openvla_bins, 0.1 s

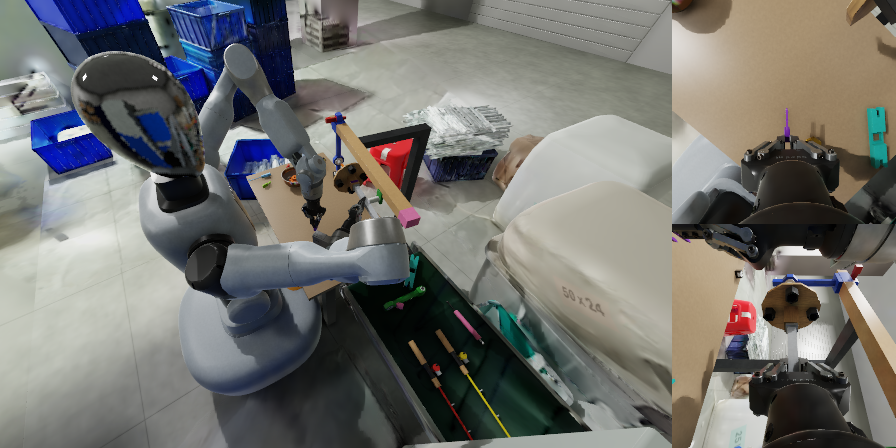R 103 -86 977, 42 -70 58, -2 -65 -76, 18. L -85 11 1088, -1 65 76, 95 25 -20, 9. Camera 1304, 0 -65 -76

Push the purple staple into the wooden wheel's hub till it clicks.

128 128 128 128 128 128 0 128 129 129 128 128 128 0
